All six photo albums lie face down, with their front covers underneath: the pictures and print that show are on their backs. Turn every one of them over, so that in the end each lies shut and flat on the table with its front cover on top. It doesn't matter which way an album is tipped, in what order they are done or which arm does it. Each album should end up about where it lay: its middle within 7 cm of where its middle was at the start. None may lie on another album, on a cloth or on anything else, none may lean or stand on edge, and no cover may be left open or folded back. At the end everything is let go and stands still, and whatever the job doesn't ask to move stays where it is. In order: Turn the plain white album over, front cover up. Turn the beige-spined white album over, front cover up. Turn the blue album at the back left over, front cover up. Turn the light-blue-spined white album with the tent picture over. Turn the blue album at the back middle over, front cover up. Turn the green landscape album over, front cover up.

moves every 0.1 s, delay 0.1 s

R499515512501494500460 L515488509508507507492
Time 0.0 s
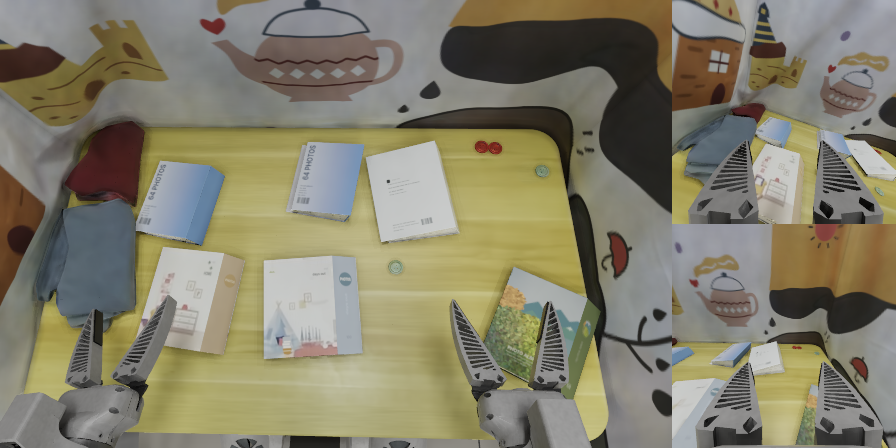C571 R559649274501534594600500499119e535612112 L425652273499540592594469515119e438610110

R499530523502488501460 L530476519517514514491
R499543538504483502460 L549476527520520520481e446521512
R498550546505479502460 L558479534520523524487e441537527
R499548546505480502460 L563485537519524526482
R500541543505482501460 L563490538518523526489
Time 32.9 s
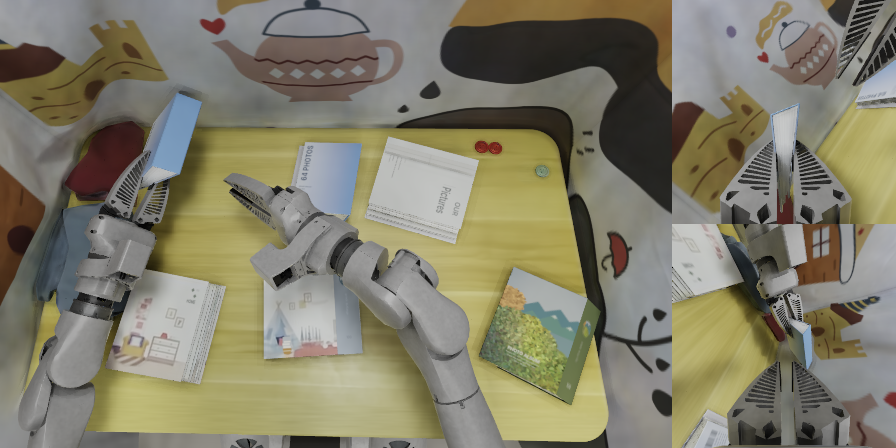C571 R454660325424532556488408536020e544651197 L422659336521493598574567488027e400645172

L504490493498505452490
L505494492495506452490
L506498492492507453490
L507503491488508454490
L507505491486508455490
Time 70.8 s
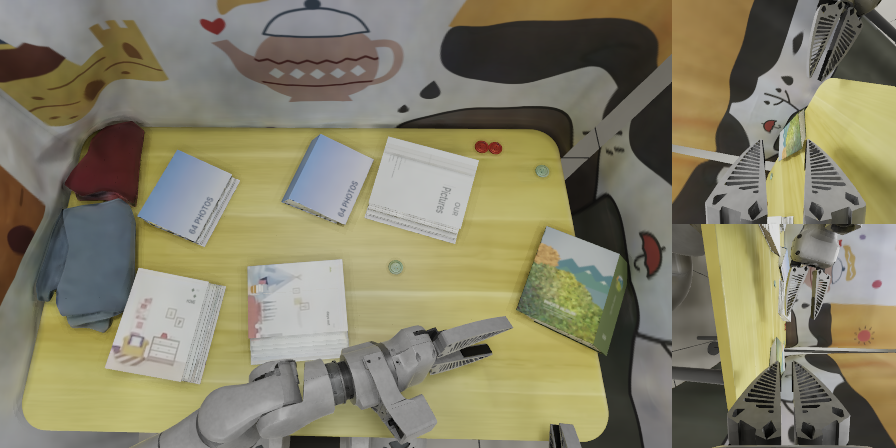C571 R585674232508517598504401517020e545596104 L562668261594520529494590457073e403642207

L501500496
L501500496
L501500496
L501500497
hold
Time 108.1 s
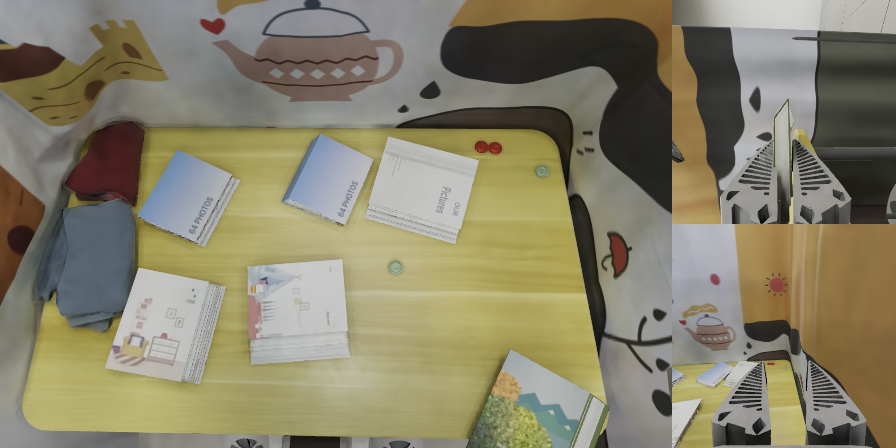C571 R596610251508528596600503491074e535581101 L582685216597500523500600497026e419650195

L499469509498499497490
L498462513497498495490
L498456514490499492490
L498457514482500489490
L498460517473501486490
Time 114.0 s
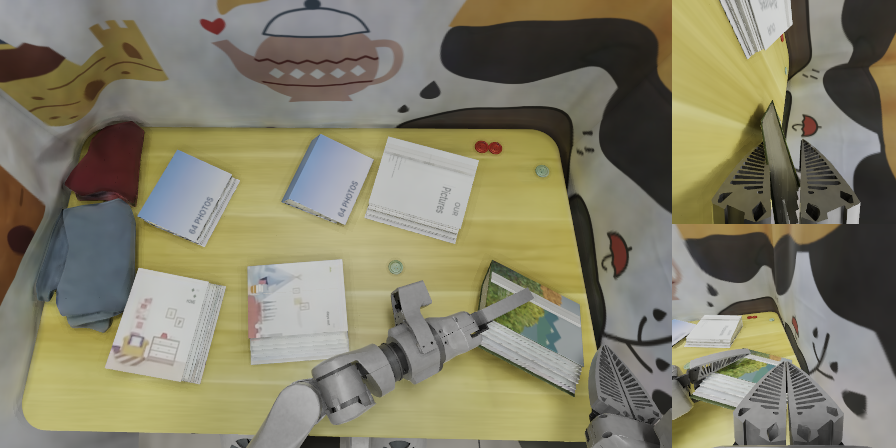C571 R601666259520560577597502474000e565610112 L577682281588528538524404514055e439652189

R497525500497501501500e507503505 L496509502
R493523495 L496509502
R495517493 L496508502
R496515492 L496508502
R497513493 L496509502
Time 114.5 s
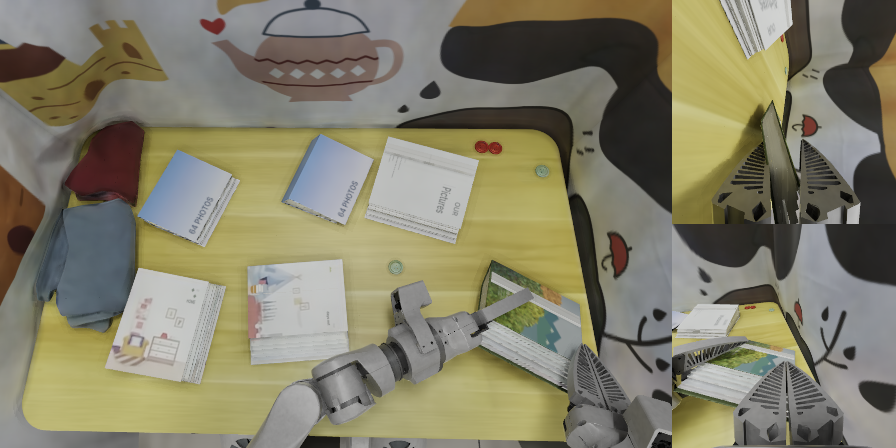C571 R599676259520562576596502473000e567612114 L577682281588528538524404514055e439652189

R497512494 L496509502
R498510495 L496509502
R498510495 L496509502
R497511494 L496509502
R497512493 L496509502
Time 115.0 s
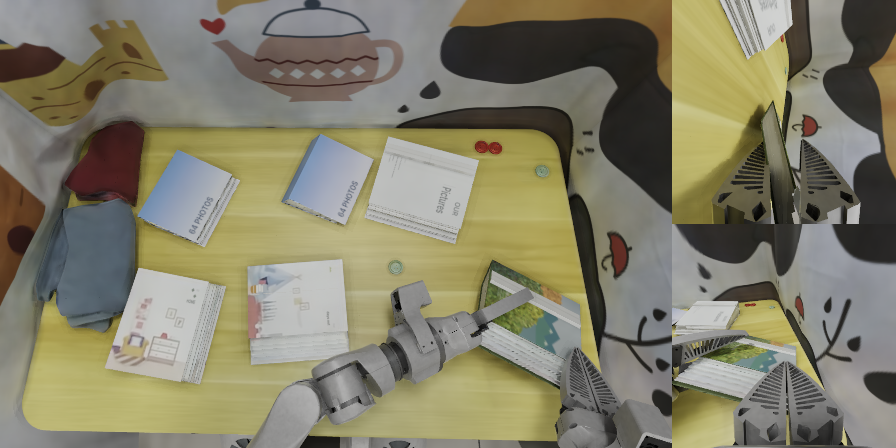C571 R598679258520562576596502473000e565611113 L577682281588528538524404514055e439652189

R496513492 L496509502
R496514492 L496509502
R496514492498500502500 L496509502
R495514491497500502500 L496509502
R495513491497500502500 L496509502
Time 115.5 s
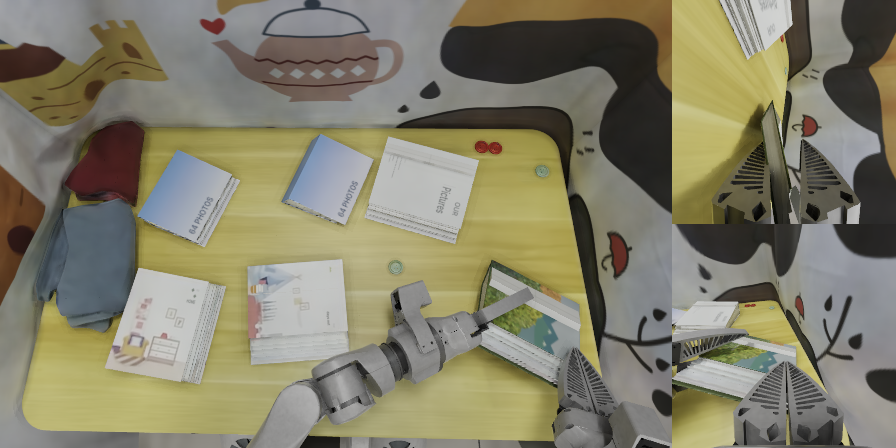C571 R598680258521561577596502473000e564610112 L577682281588528538524404514055e439652189

R495513491497499502500 L496509502
R495513491497499502500 L496509502
R495513491497500501500 L496509502
R495513491496500501500 L496509502
R495513491496500502500 L496509502
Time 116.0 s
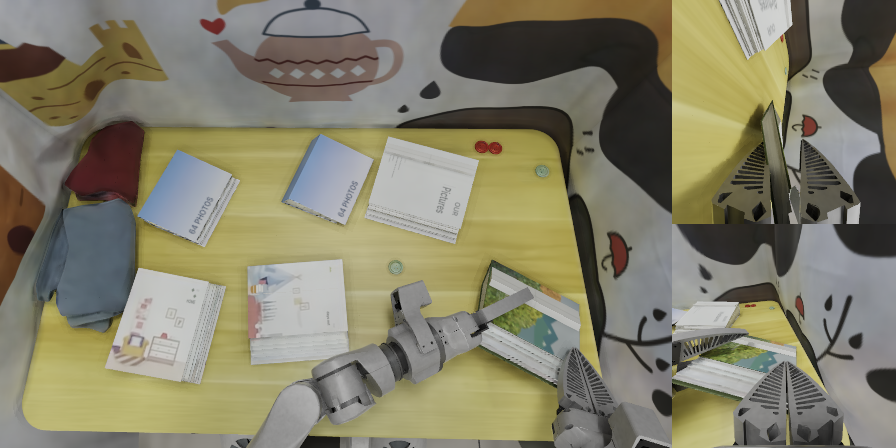C571 R598680258521560577596502473000e564610112 L577682281588528538524404514055e439652189

R495513491496499502500 L496509502
R495513491497499502500 L496509502
R495513491497500502500 L496509502
R495513491497500502500 L496509502
R495513491496500502500 L496509502
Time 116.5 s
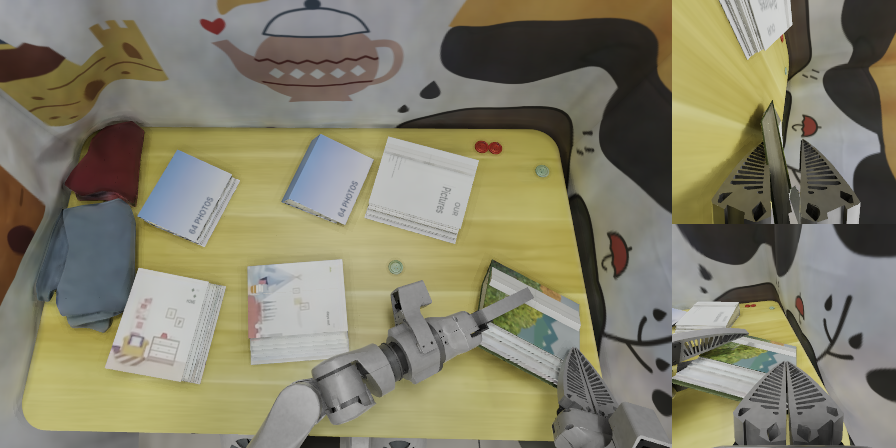C571 R598680258520560577596502473000e564610112 L577682281588528538524404514055e439652189

R495513491496500502500 L496509502
R495513491496499501500 L496509502
R495513491497499501500 L496509502
R495513491497499501500 L496509502
R495513491497500502500 L496509502
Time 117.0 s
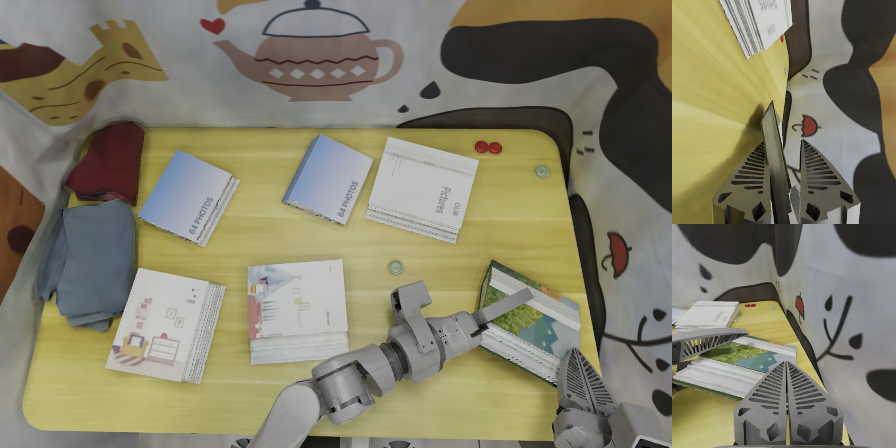C571 R598680258521560577596502473000e564610112 L577682281588528538524404514055e439652189

R496513491496500502500 L496509502
R495513491496500502500 L496509502
R498505494496500502500 L496509502
R501497497497500502500 L496509502
R503491497 L496509502
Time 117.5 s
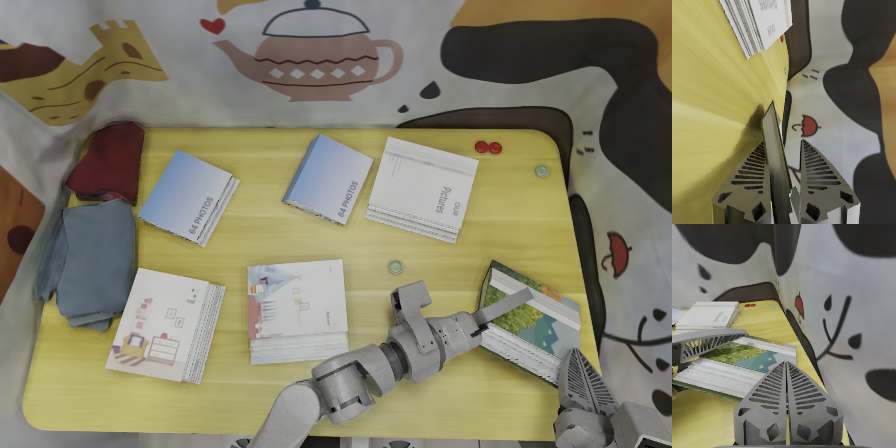C571 R598680258520562576596503473000e563609112 L577682281588528538524404514055e439652189

R505487497 L496509502
R487491480507497501500 L496508502500499501508
R469498462516495502500 L497507502500499500508e493500505
R465505452519495504500e431443471 L497506502501499500513e492500505
R467507452519495504500e442467488 L496505503501500499511
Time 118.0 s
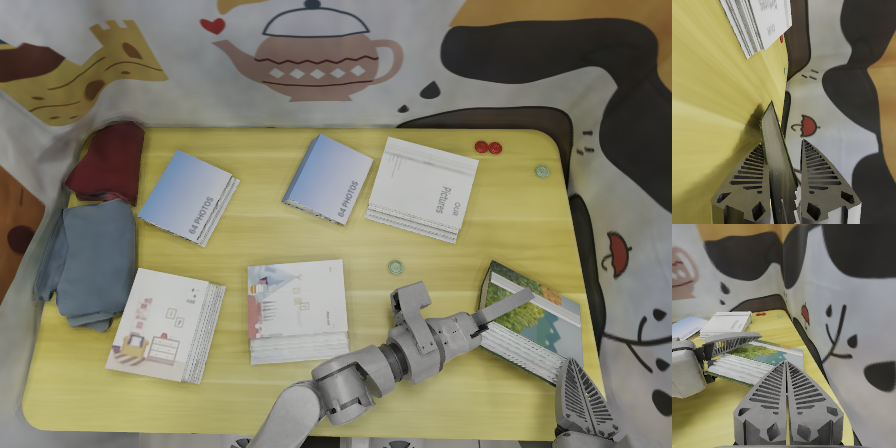C571 R591675253514551585597508479000e553601106 L577681281588527539523404514059e438652189

R467517468519495505500e460504503 L496505503501500499514
R470525486518495505500 L496505502501499499511
R475524504515495505500 L496505502501499499515
R478521512513495505500 L497505502500499499511
R487515527508497503500 L497506502500499500512
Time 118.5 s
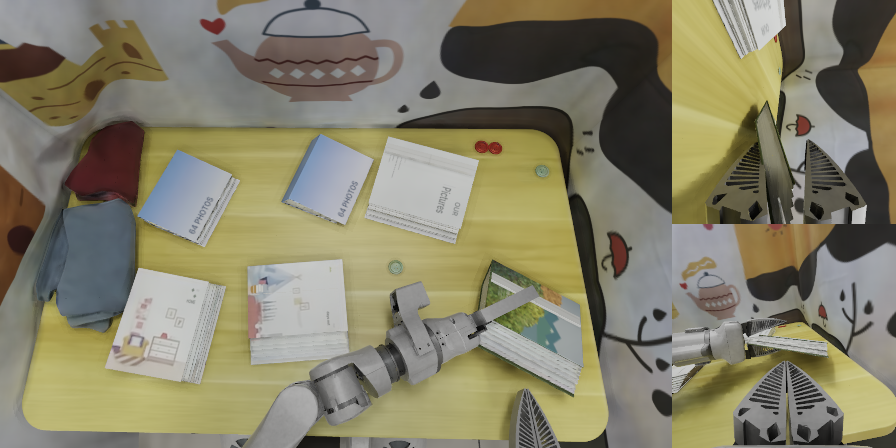C571 R576683244501524597598521494000e538605108 L577679281590521539518402511075e437652190

R496510540503500501500 L497507502500499500509
R497508545 L496508502500499500507
R496509545 L496509502500500501505
R496508538 L497509502500500502505
R496506531 L497508502
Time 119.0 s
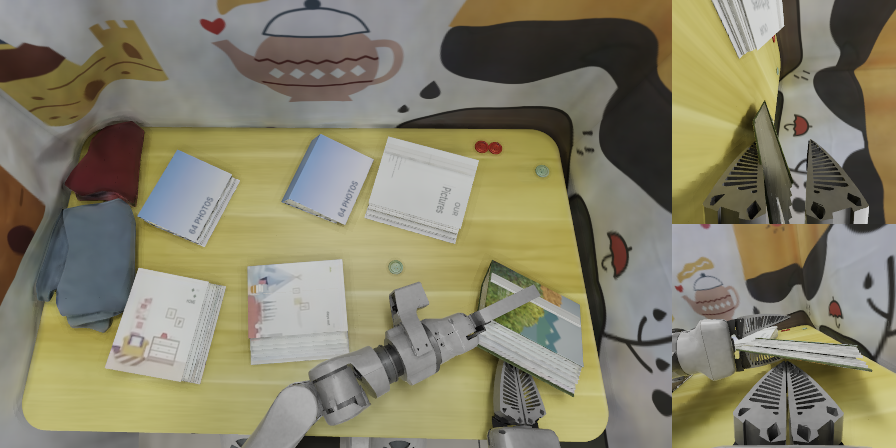C571 R575687263501519598597522495000e540620116 L577679281590519539516402511080e436652190

R497503520 L497509502
R498499512 L497509502
R499496507 L497509502
R501494505 L497509502
R502492504 L497509502
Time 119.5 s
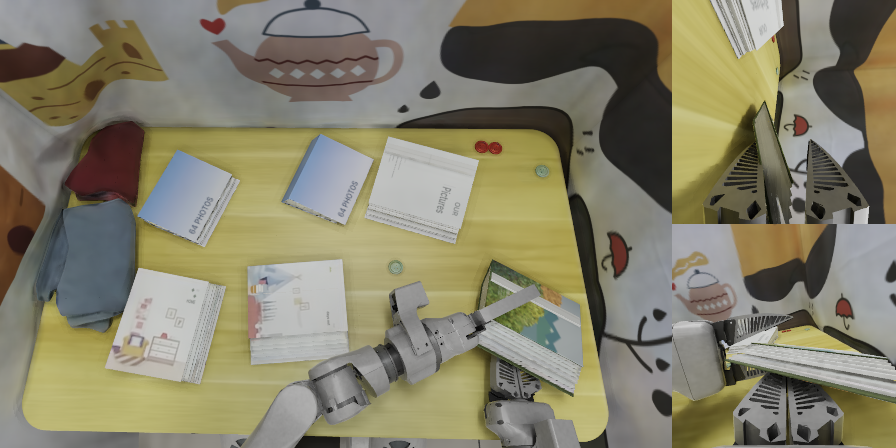C571 R574688270500520598597522495000e542624120 L577679281590519539516402510081e436652191

R503491503 L497509501
R504490504 L497509501
R504488505 L497510501
R505487505 L497510500
R506486505 L497510500
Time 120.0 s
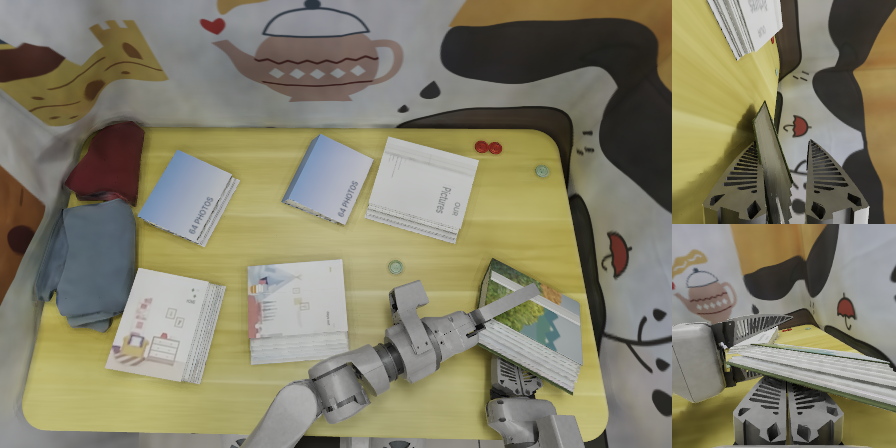C571 R574687271499522598597523496000e543624119 L577678282590519539516402510081e436652191

R506486504 L497510499
R506487504 L498511499
R506488504 L498512499
R506488504 L497512499
R506488504 L497512499
R506488504 L497512499
R506488504 L497512499
R506488504 L497512499
R506488504 L497512499
R506488503 L497512499
R506488504 L497512499
R506488504 L497512499
R506488504 L497512499
R504493501 L497512499
R502498499 L497512499
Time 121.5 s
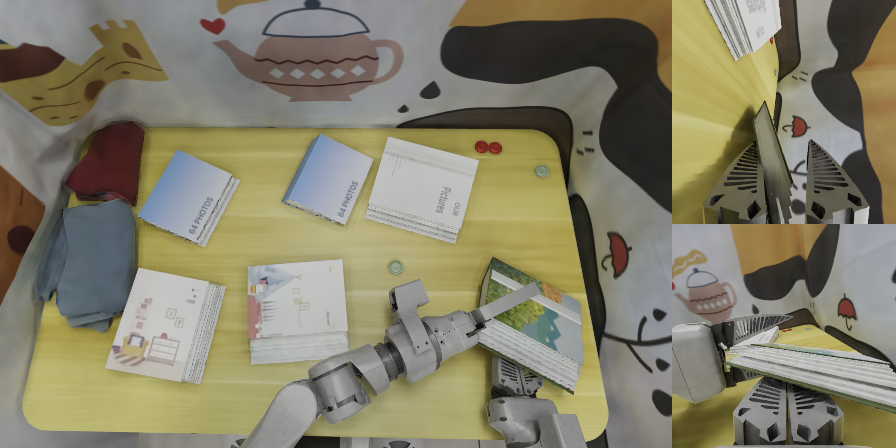C571 R574687271499522598597523496000e543624119 L577678282590518539516402510081e436652191

R500503497 L497512499499500502507
R498506496 L497510500499499501506
R501505492 L497508501500499500510
R504504488 L497507501500499499509
R515500475500502501500 L497507501500500500511
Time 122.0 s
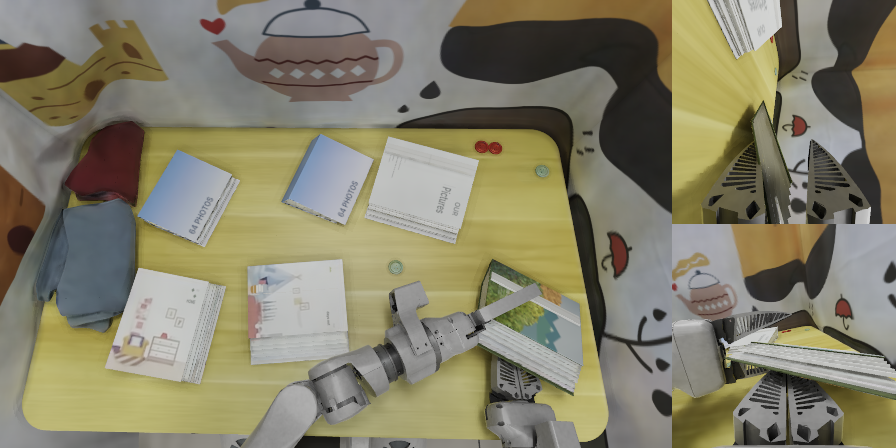C571 R575688269500519598597522496000e542624119 L577678282590517539514402510087e436652191

R525498463499504501500 L497506501501500500509
R529497458499504500500 L497506501501500500511
R528496457499504500500 L497507501500499500508
R521497468499503500500 L498508501500499501506
R514498480499502500500 L498509501500499501505
